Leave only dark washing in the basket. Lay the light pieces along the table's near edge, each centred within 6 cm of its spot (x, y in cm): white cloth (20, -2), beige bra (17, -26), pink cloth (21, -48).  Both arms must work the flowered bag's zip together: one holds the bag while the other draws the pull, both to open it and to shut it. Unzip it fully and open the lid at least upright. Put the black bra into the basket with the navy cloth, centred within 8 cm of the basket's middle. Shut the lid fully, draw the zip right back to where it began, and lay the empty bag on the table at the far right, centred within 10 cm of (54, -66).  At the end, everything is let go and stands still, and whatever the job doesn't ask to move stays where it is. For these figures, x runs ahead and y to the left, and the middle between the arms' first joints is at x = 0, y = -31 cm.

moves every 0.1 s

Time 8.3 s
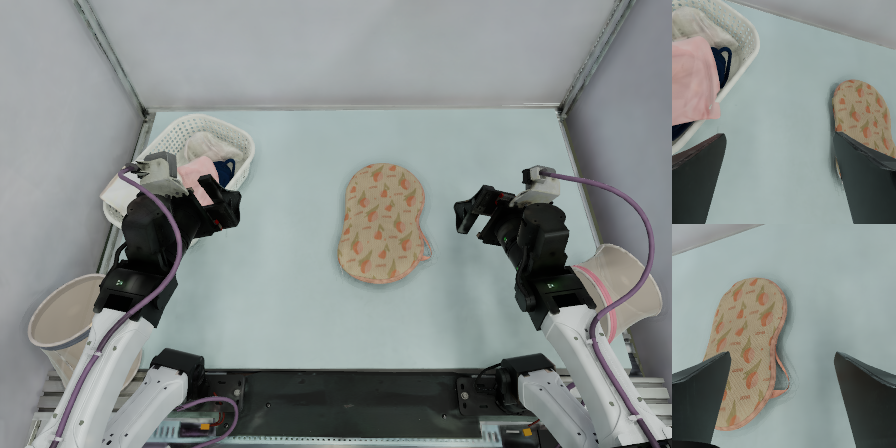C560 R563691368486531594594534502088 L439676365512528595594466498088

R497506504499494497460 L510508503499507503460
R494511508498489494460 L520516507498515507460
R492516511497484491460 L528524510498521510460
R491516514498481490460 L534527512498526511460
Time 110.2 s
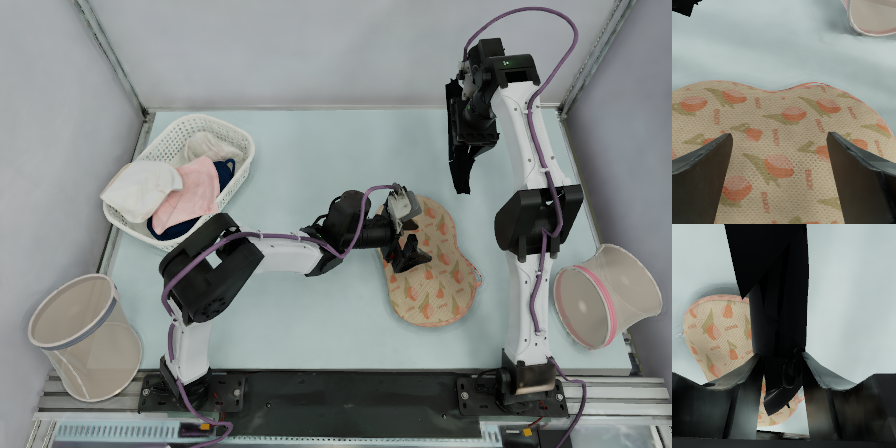C560 R561699407492595529600507505032 L539713362595524520523490403077

L497488500503497496500
L497489500503497497500
L498489500503498497500
L500488500503499497500
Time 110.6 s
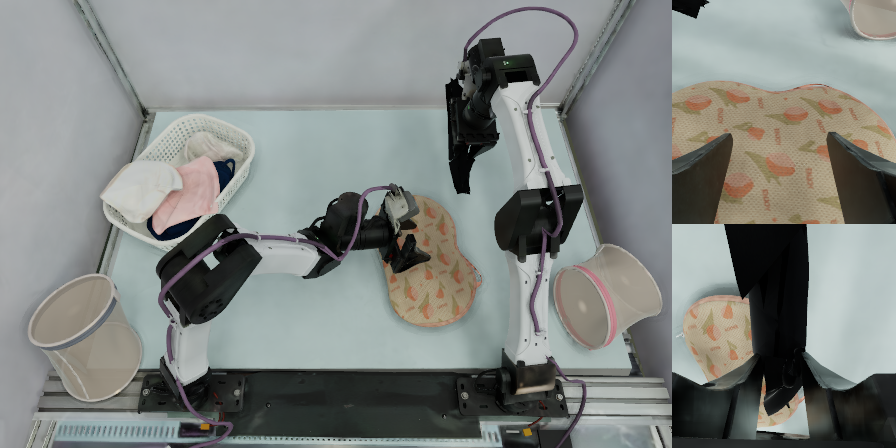C560 R561699407492595530600507505031 L538712362595522522525491404077

L501491500
L500497499
L500503499
L499505499
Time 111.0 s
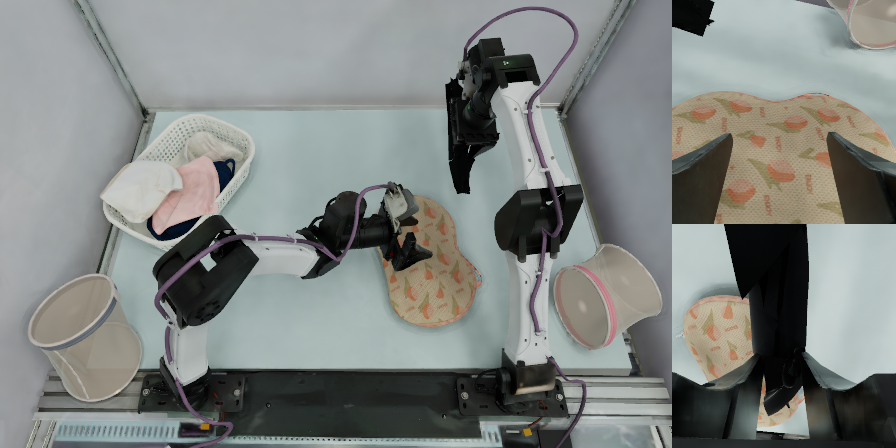C560 R561699407492595530600507505031 L538709363596519523525492403077

L500504499
L500504499
L500504500
L500504500
L499504500
L500504500
L499504500
L499504500
L500504500
L499504500
L499503500
L500503500
L500503500
L500503500
L500502500
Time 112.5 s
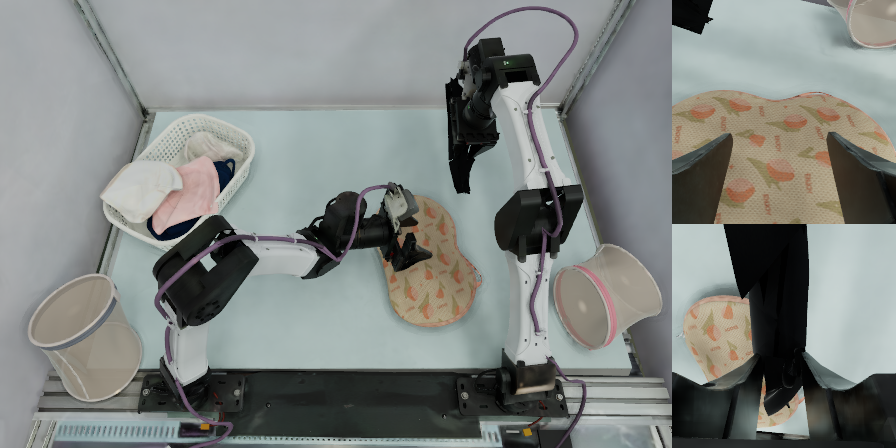C560 R561698407492595530600507505031 L538709362595519523525492403077

L500502500
hold
L500516499
L501530497
R485502499500503503490 L501532497
R470504498499506505490 L501527498
R457507497498509507490 L503511500
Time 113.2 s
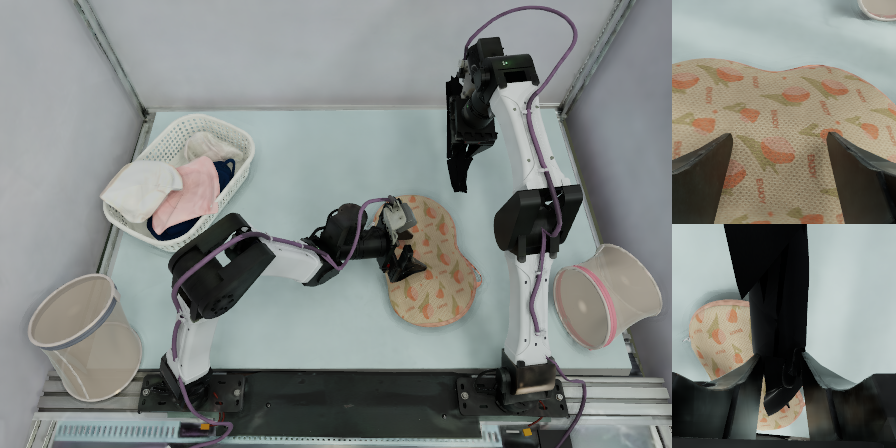C560 R559698408492595531600508502031 L537721361594524522525489404077

R460508495497508507490 L505496502504500496500
R457511494496509507490 L505496503504500496500
R457514494495511508490 L504502502503500497500
R454516493494513509490 L503506501502500497500
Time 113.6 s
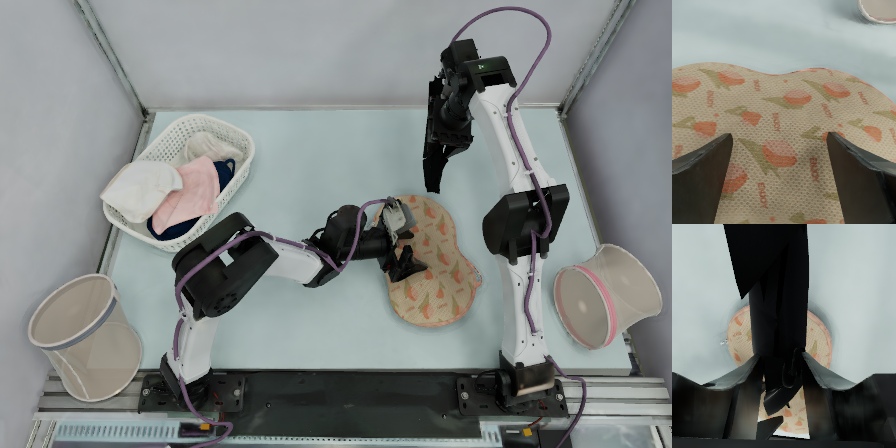C560 R546698407488594532599515495031 L538722361595522522525490404077

R463517494494511507490 L503505501502500498500
R459518494493510508490 L502504500502500498500
R457520494493511508490 L503502501502500497500
R453522495492512509490 L503503501502500497500
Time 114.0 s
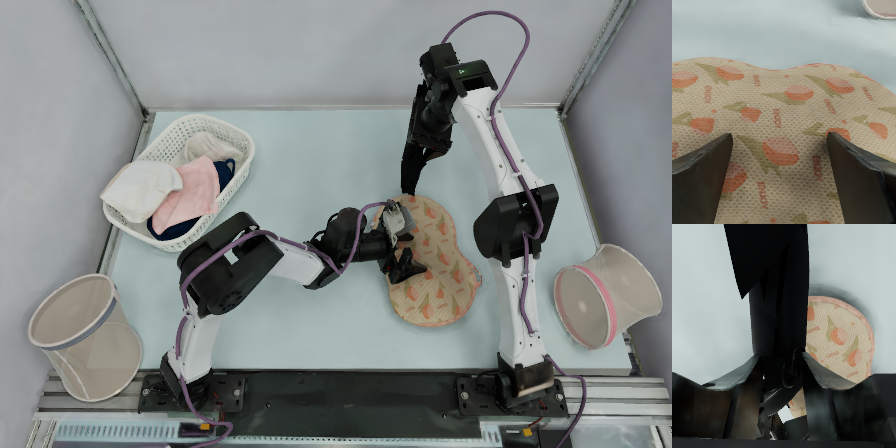C560 R535698406484593533597522486031 L538724362595522522525491404077

R460523497493510507490 L502504500502500498500
R457526497492510507490 L502504500
R456527499492511507490 L501507499
R452527500493513508490 L501509500
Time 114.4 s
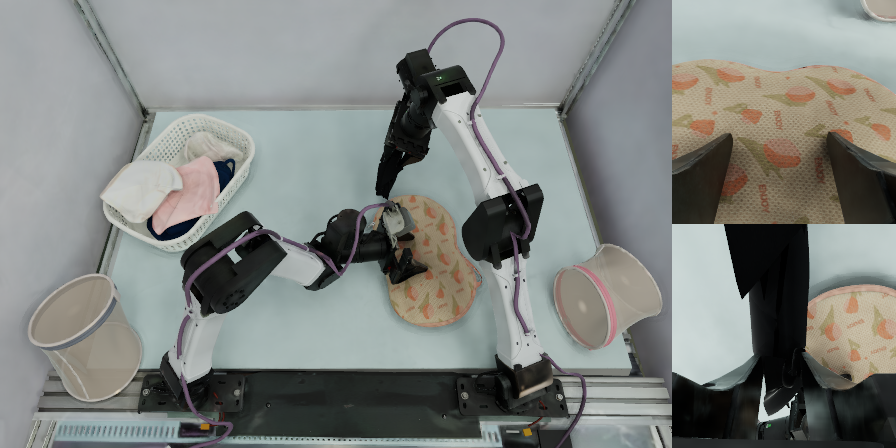C560 R523700405480593531593528476031 L538724362595520522525491403077

R460524499494510506490 L500509499
R458525498494510507490 L500509499
R457527499493510507490 L499509498
R453531500493512507490 L499509498
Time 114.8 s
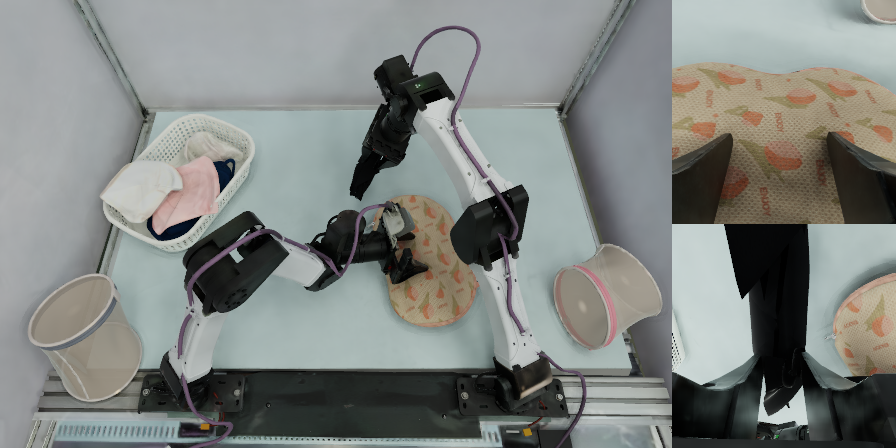C560 R512702404476592532588534468031 L538724362596519523524492403077

R462531500493509505490 L499509498
R466539500493507503490 L499509498
R470544504494506503490 L499509498
R473547507495506502490 L499509498
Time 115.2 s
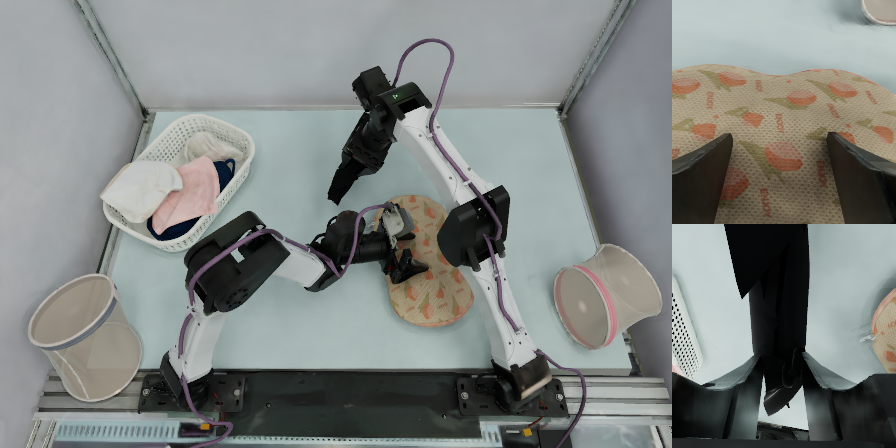C560 R502707404473591531585538462031 L539724362596518523524493403077

R477557508495505501490 L498509498
R480566504494503499490 L498509498
R485563501494501498490 L498509498498500502500
R489560501495501498490 L498509498498500502500
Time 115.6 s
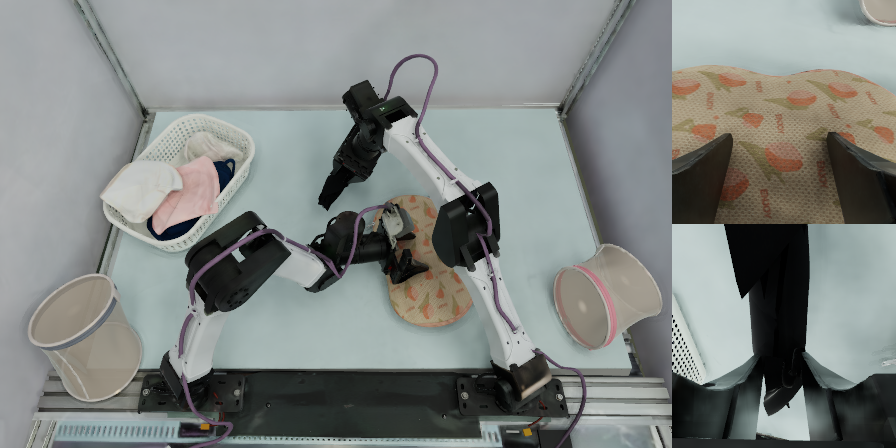C560 R497718406473591531583539459031 L539724362596517523524493403077

R492555501496500498490 L498508498498500502500
R494551499496500498490 L498508498498500503500
R495544497496500498490 L498508498498500503500
R496542496496500498490 L498508498498500503500
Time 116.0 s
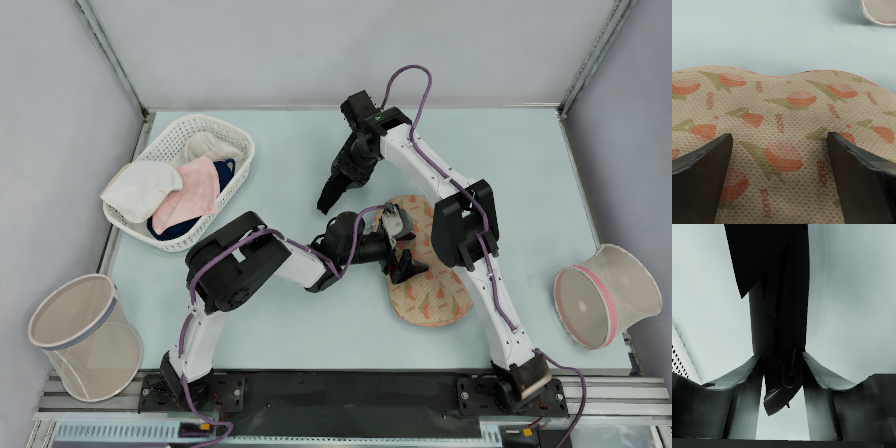C560 R496724408472591531583539460031 L539724362596517523524493403077

R497541494495500497490 L498508498498500503500
R498541493495500497490 L498507498498500503500
R498539492495500497490 L498507498498500503500
R499541491494500497490 L498507498498500503500
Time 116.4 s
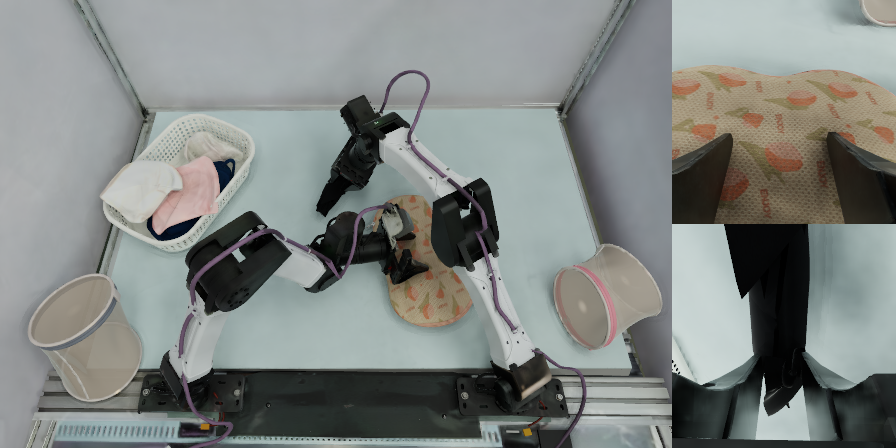C560 R496728408472591532582540460031 L539724362596517523524493403077

R499540491494500497490 L498507498498500503500
R499538491495500497490 L499507498498500503500
R499537491494500497490 L499507497498500503500
R500535489494500497490 L499507497498500503500
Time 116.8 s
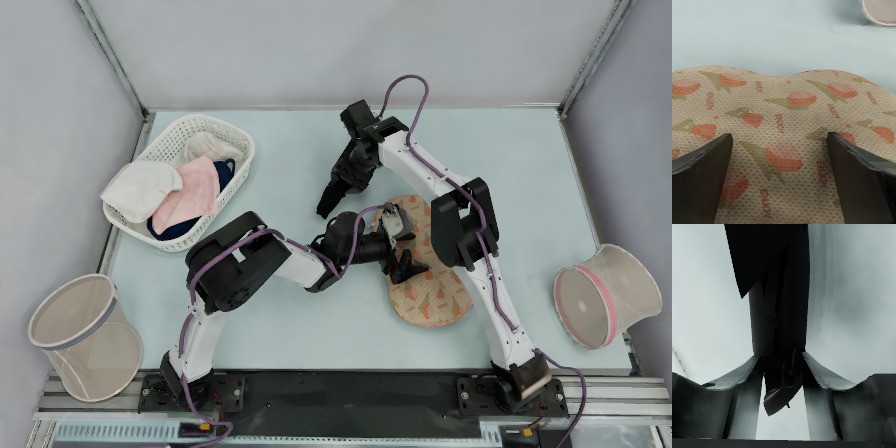C560 R495730409472591532582540460031 L539724362596517523524493403077

R499530490494500497490 L498507497498500503500
R500530490494500497490 L499507497498500503500
R500529489494500497490 L499507497498500503500
R500529489494500497490 L498507497498500503500
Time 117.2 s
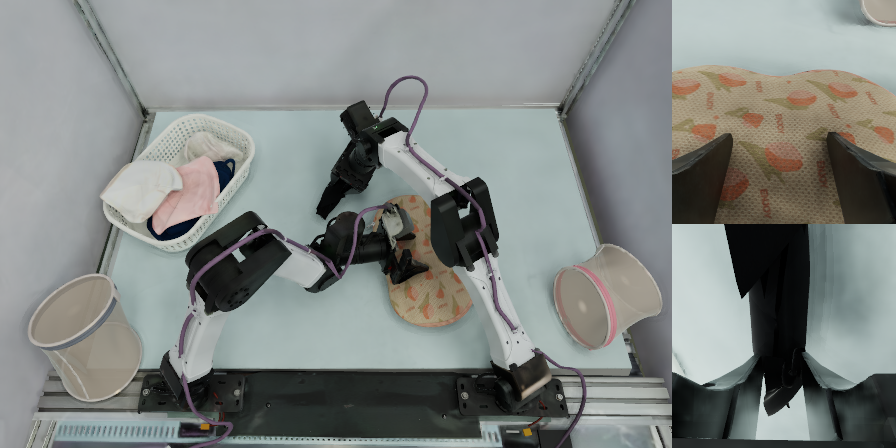C560 R495732408472591532582540459031 L539724362596517523524493403077

R500528490494500497490 L498507497498500503500
R500522492495500497490 L499507497498500503500
R501513495497500498490 L499507497498500503500
R502512495497499498490 L498507497498500503500
